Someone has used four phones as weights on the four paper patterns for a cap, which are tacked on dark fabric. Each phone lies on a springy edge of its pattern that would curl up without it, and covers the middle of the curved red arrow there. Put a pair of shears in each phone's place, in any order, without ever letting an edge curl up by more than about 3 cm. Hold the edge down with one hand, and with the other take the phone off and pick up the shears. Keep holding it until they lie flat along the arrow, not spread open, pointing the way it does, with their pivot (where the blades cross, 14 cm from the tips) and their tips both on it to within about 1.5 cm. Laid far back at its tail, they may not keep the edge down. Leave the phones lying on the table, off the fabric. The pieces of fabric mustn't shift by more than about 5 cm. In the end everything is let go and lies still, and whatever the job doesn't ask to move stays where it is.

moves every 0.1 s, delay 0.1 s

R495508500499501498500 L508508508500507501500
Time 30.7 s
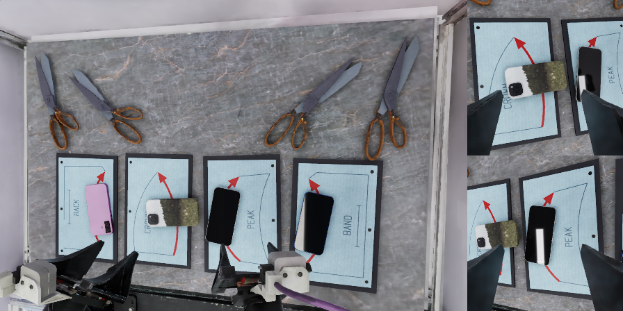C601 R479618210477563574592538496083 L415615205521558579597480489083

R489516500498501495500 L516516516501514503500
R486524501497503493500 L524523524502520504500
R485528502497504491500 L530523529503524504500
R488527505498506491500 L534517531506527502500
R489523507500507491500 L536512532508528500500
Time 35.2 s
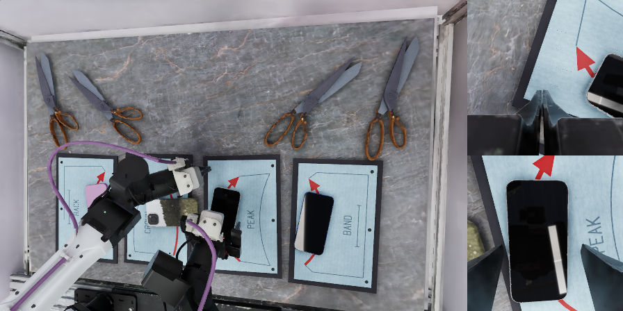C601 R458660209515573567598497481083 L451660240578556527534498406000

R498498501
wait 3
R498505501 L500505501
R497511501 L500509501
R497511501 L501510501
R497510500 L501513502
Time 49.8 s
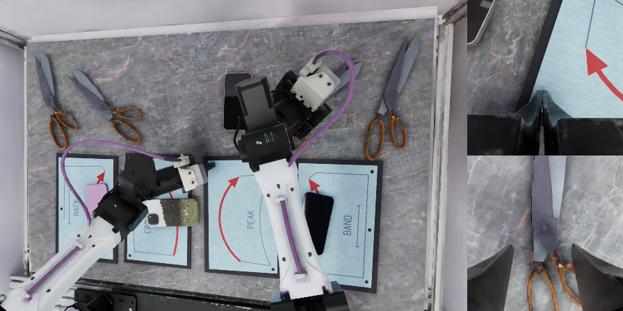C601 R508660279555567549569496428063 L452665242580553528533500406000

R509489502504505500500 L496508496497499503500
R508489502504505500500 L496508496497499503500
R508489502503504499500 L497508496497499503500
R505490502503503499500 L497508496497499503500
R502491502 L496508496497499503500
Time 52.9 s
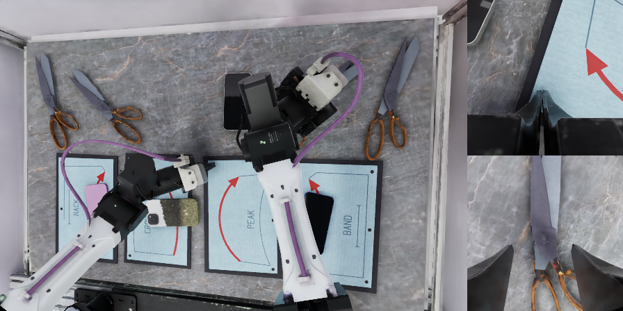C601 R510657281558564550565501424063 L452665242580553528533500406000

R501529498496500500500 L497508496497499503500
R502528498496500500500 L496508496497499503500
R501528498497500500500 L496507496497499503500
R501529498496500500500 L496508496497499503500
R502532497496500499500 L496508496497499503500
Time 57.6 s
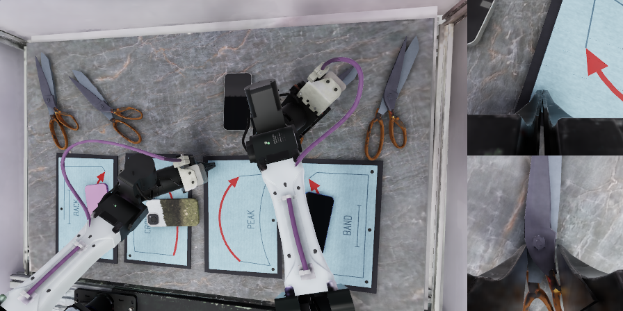C601 R510664277554570547568497426031 L452665242580553528533500406000

R498429516520502500490 L496508496497499503500
R498428518520502501490 L496508496497499503500
R495428504519500500490 L496508496497499503500
R492434489516498500490 L496508496497499503500
R489451473511496499490 L496508496497499503500
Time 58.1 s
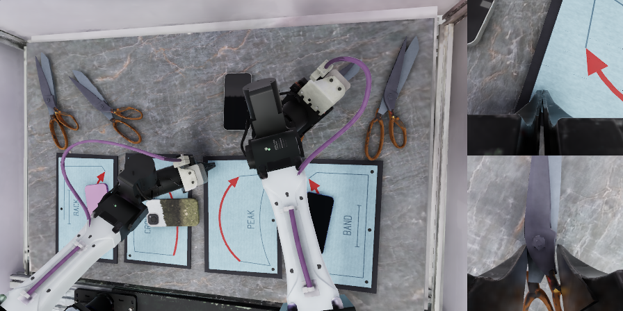C601 R510655278553566552568504427031 L452665242580553528533500406000

R484472463506494499490 L497508496497499503500
R482490462503493499490 L496508496497499503500
R482500462501493499490 L496508496497499503500
R481500464502493499490 L496508496497499503500
R480495466503493500490 L496508496497499503500
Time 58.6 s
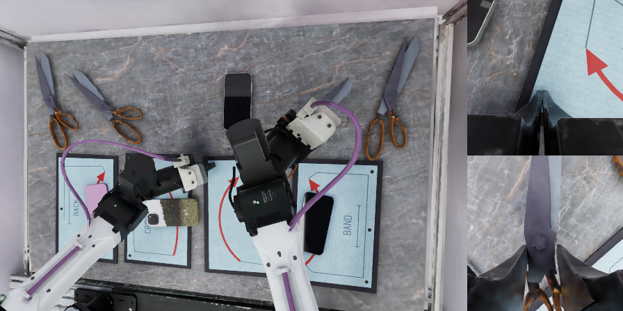C601 R504648262550564558574504433031 L452665242580553528533500406000

R479492467504493501490 L496508496497499503500
R478491467505493501490 L496508496497499503500
R478494467504493501490 L496508496497499503500
R478498465503493501490 L496508496497499503500
R477500466502494500490 L497508496497499503500
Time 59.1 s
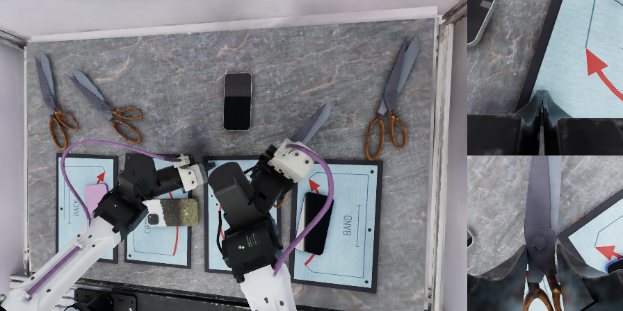C601 R496648247543565563581503442031 L452665242580553528533500406000

R477501466502495500490 L497508496497499503500
R476501466502495500490 L496508496497499503500
R477503464502496500490 L496508496497499503500
R479504463502497500490 L496508496497499503500
R480505463501497500490 L496508496497499503500
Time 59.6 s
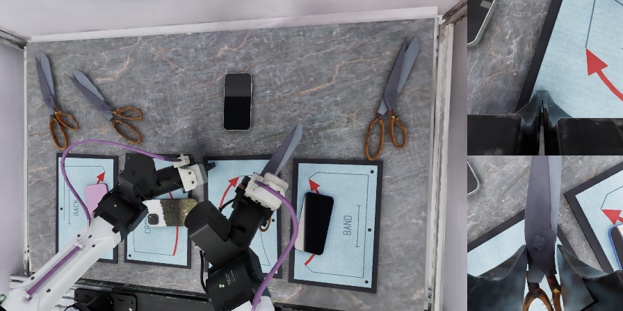C601 R486649235535565568588503452031 L452665242580553528533500406000

R480506463500497499490 L496508496497499503500
R480507463500497498490 L496508496497499503500
R480506463500498498490 L496508496497499503500
R480506463499498497490 L497508496497499503500
R482505463499498497490 L496508496497499503500
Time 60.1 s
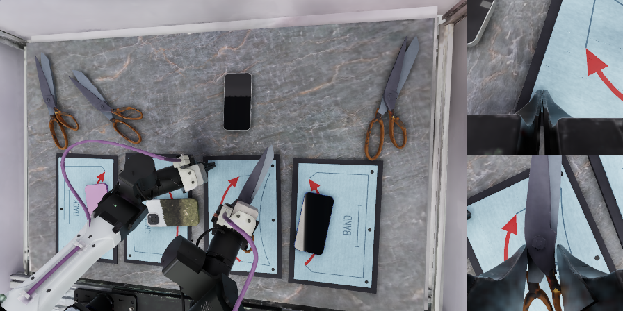C601 R472650220526565571593504463031 L452665242580553528533500406000

R482503464499498496490 L496508496497499503500
R481503466500498496490 L496508496497499503500
R480502467500498496490 L496508496497499503500
R478506471501498496490 L496508496497499503500
R477510475501498495490 L496508496497499503500
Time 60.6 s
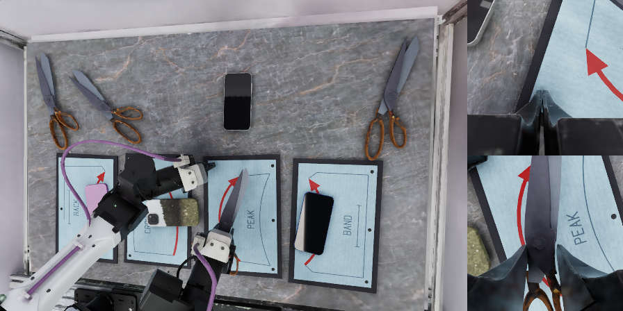C601 R461651205519567572596503472031 L452665242580553528533500406000

R486512485501501495490 L496508496497499503500
R496521491500502494490 L497508496497499503500
R503523497501503494490 L497508496497499503500
R505525500501502494490 L496508496497499503500
R505526499501502494490 L496508496497499503500
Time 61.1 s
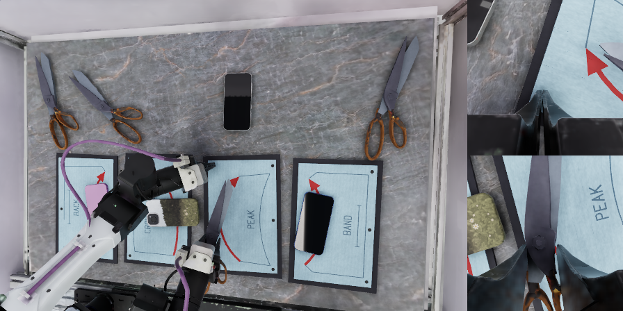C601 R453655199515567573597503477031 L452665242580553528533500406000

R508525499501502494490 L496508496497499503500
R511523499501502493490 L496508496497499503500
R512521498501502493490 L496508496497499503500
R512520498501502493490 L497507496497499503500
R512519498500502493490 L496508496497499503500
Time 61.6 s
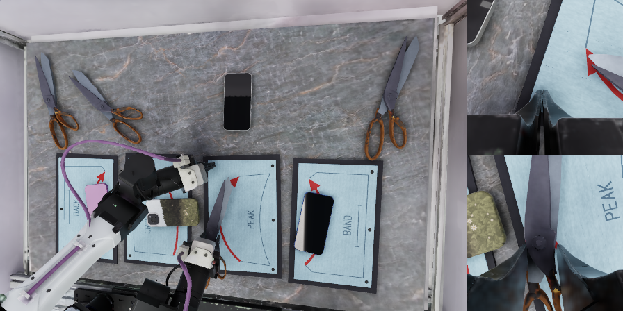C601 R452659200515567573597504477031 L452665242580553528533500406000

R513519498500502493490 L496508496497499503500
R513519498500502493490 L496508496497499503500
R513519498500502492490 L496508496497499503500
R513520498500502492490 L496508496497499503500
R513520498500502492490 L496508496497499503500
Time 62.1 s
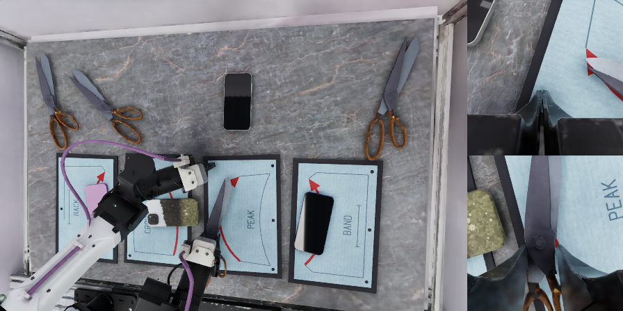C601 R452660200514567573597505477031 L452665242580553528533500406000

R513520498500502492490 L496508496497499503500
R514520498500502492490 L496508496497499503500
R514518498500502492490 L496508496497499503500
R514517498500502492490 L496508496497499503500
R514515498500502492490 L496508496497499503500
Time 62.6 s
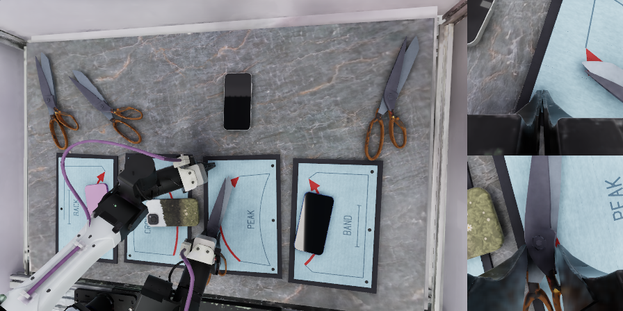C601 R452662200514567573597505477031 L452665242580553528533500406000

R514514498500502492490 L496508496497499503500
R515514498500502492490 L496508496497499503500
R515514497500502492490 L496508496497499503500
R514513497500502493490 L496508496497499503500
R511508498500502495490 L496508496497499503500
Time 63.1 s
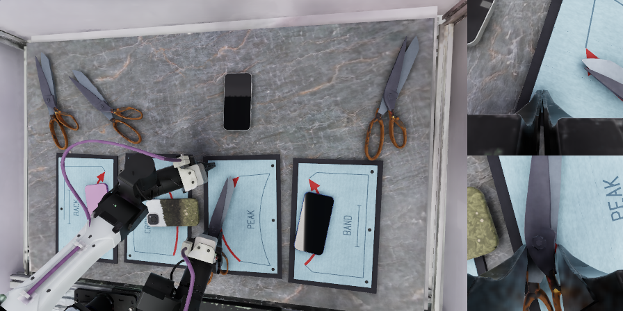C601 R453665200517566573597502476031 L452665242580553528533500406000

R507503499500501497490 L496508496497499503500
R506503498 L496508496497499503500
R504503498 L496508496497499503500
R504503498 L497507496497499503500
R504503498 L497507495497499502500
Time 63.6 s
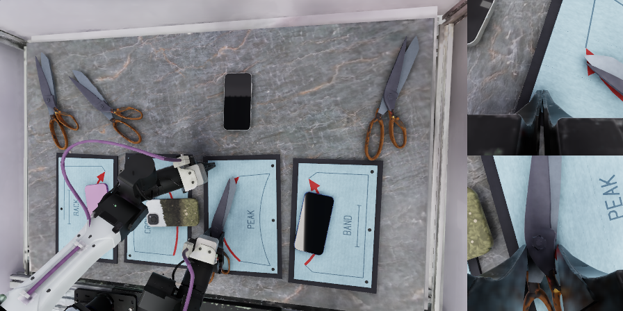C601 R454665200518565574597501475031 L452665242580553528533500406000

R504503498 L497507495497499502500
R504503498 L496507496497499502500
R504503498 L497507496497500502500
R504503498 L497506496498500502500
R503503498 L498506496
R503503498 L498506497
R503502498 L497506497
R503502498 L497505497
R503502498 L497506497
R503502498 L498505497
R503502498 L497506497
R503502498 L498505496
R501494499500500501490 L498505497
R499485500501500504490 L498506496
R501479500501501504490 L497505497
R503474499501501503490 L497506497
R501476500501501503490 L497505497
R496479502502502506490 L498505497
R490482505503502508490 L498505497
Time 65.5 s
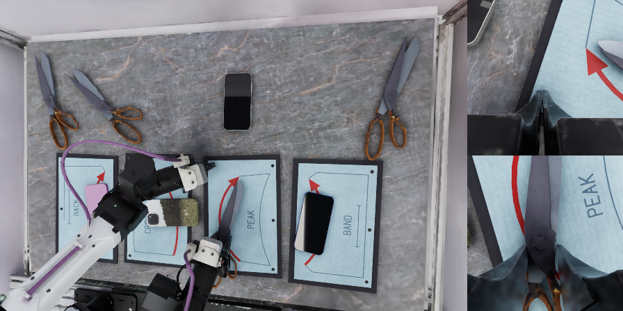C601 R459665197524565572597492475031 L452665242580553528533500406000

R489484506503502508490 L498505497
R489485506503502508490 L497506497
R488484506503501508490 L498505497
R488484506503501508490 L497505497
R488484506503501507490 L498505496
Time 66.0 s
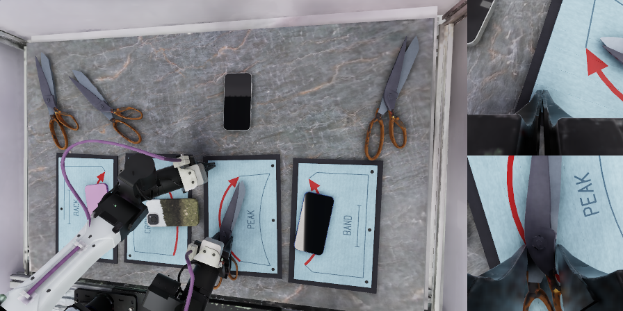C601 R459665197524565572596492474031 L452665242580553528533500406000

R488484506503501508490 L497505497
R488484506503501508490 L498505497
R488485506503501507490 L497505497
R487485506503501508490 L498505497
R485486507504500508490 L498505497
R484487507504500509490 L498505496
R486492505503500507490 L498505497
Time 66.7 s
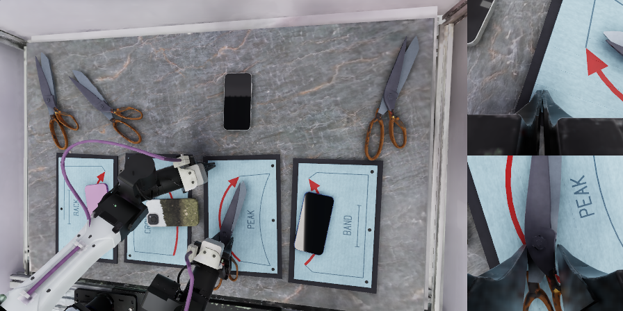C601 R459663198524565572596493474031 L452665242580553528533500406000

R490497504502500505490 L498505497
R494501502 L497505497
R497503500 L497505497
R499503500 L497505497
R500503499 L498505496
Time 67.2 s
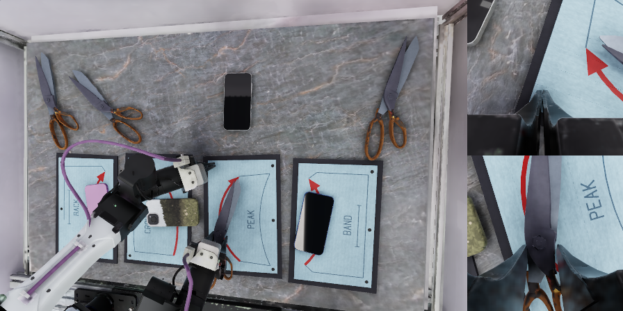C601 R457661199521565573596499473031 L452665242580553528533500406000

R501503499 L498505496
R502503499 L498505496
R502503498 L497505497
R502503498 L497506497
R502503499 L497505497
R502503499 L498505497
R502503498 L498506496
R502503499 L498505496
R502503499 L498505497
R502503499 L497505497
R500506499 L497505497
R499509500 L497505497
R499509500 L498505496
R499511500 L498505496
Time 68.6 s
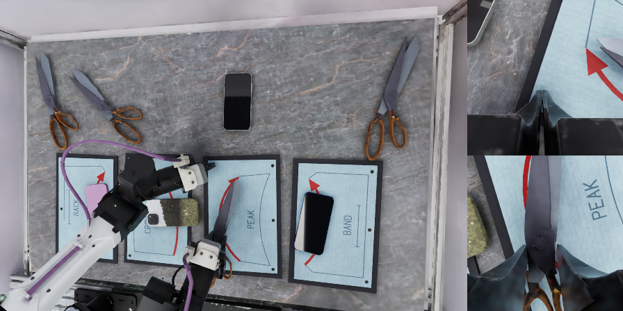C601 R456661199521565573596499473031 L452665242580553528533500406000

R500512499 L498505496
R500511499 L497505497
R501512499 L497505497
R501513499 L497505497
R501511499 L498505496
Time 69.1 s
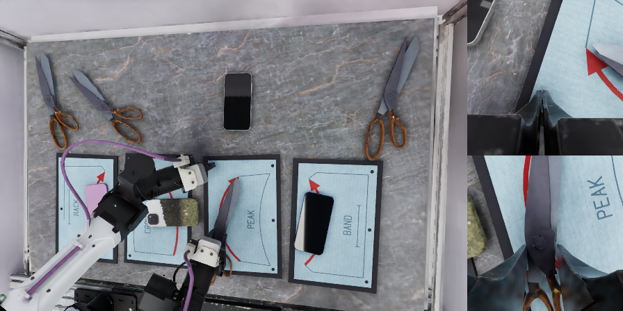C601 R456664199521565573596499473031 L452665242580553528533500406000

R501509499 L498506496
R502506499 L498506496
R502505499 L497505497
R502504499 L497505497
R502504498 L497505497
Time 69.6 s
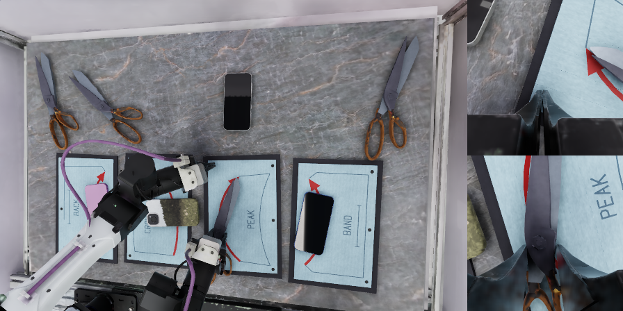C601 R455665199520565573596500473031 L452665242580553528533500406000

R502504498 L498505497
R502503499 L498505496
R502503499 L498506496
R502503499 L498505497
R502503499 L497505497
R502503499 L497505497
R502503499 L497506497
R502503499 L498505497
R502503499 L498505496
R502503499 L498505496
R501503499 L498506497
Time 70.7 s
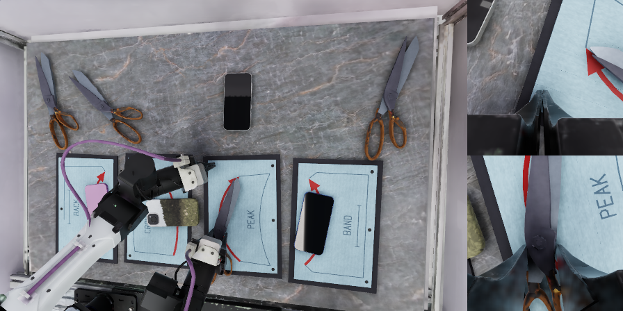C601 R456665199520564574596500474031 L452665242580553528533500406000

R501503499 L497505497
R501503499 L497505497
R501503499 L497505497
R501502499 L498505496
R501503499499500499526 L498505496
R501502499499500499526 L498506496
R502503499499500499523 L497506497
R509504497497500495500 L497505497
R510504497496500495500 L497505497
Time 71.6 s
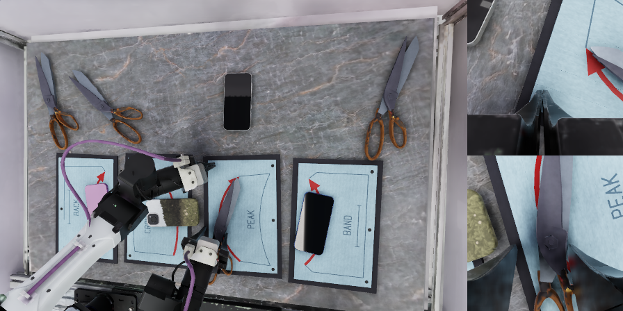C601 R453665200517563575596505474055 L452665242580553528533500406000

R510504497496500495500 L498505496
R510504497496500495500 L498505496
R507492498498500499500 L498506496
R504479499500500503500 L497506497
R504467499500500503500 L498491499501499500500
R504455500500500504500 L499477500504500499500
R507449502499499505500 L501464501506500497500
R510447505498499506500 L501450503509499495500
R519456507497498506505 L503438504511500493500
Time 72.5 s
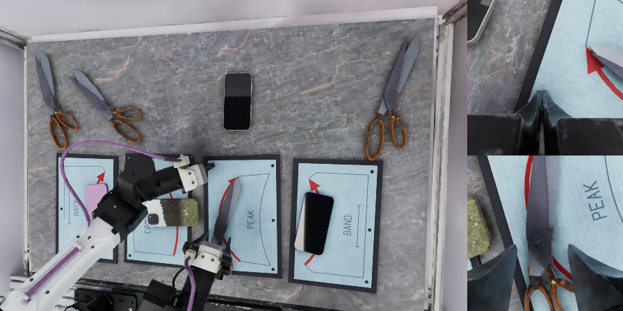C601 R457658199519564575596503473055 L451665241578555528534500406000

R525465506495497505505 L508425507514502491500
R517477503495496504509 L511427511515502490500
R521488500494494503506 L526430512514505489500
R523494499493493502500 L540434513513506488500
R518495498494494503505 L539438514513506488500
